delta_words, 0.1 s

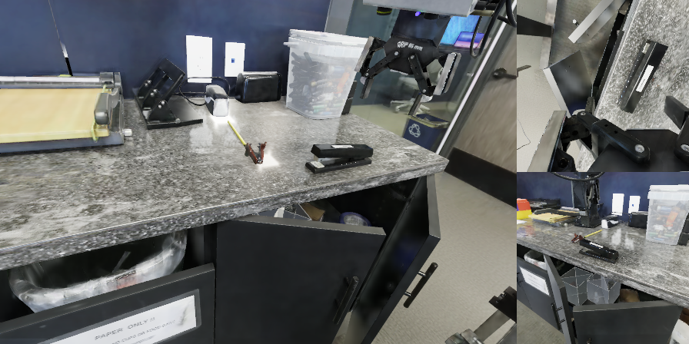R 248 117 461, -4 100 3, -69 -5 72, 84. Camera 272, 5 52 85, 100 -10 0

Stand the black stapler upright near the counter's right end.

R left 26 down 45 away 45 tipnear 1 cw 15 tipright 2
